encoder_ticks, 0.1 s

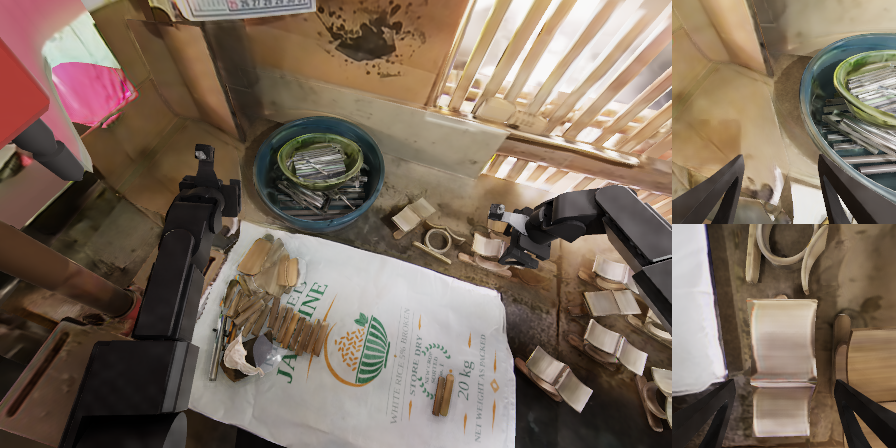R joints -25 37 24 -54 -4 65 36, 515 -371 108, 8 18 -98, 91 -40 0, 76. L joints 6 -8 0 85 1 -1 -33, 613 265 214, 85 6 -52, -1 -99 -13, 57. Torso joints 60. Base. Camera 218 24 726, 50 -1 -87, 0 -100 1
1761,2468,2323,1429,2003,2787,2453,76,2117,1952,2045,3020,2061,2037,1672,57,60,0,0,2048

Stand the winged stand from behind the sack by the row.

1751,2460,2345,1460,2042,2770,2402,76,2117,1952,2045,3020,2061,2037,1672,58,60,0,0,2048
